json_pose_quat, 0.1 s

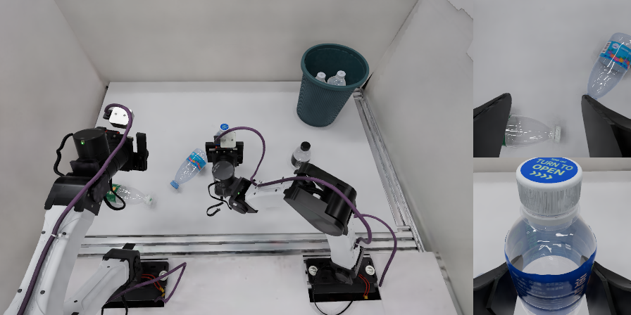R 375 34 149, 100 1 -1, 1 -100 -1, 54. L 288 283 245, 86 -9 -51, -14 -99 -7, 67. Camera -108 11 854, 52 -2 -86, -2 -100 1
{"right": {"position": [0.375, 0.034, 0.149], "rotation": [0.006, -0.710, 0.000, -0.704], "gripper": 0.054}, "left": {"position": [0.288, 0.283, 0.245], "rotation": [0.007, 0.865, -0.079, 0.495], "gripper": 0.067}}

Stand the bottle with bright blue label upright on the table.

{"right": {"position": [0.376, 0.037, 0.129], "rotation": [0.003, -0.705, -0.003, -0.709], "gripper": 0.014}, "left": {"rotation": [0.008, 0.866, -0.079, 0.494], "gripper": 0.066}}
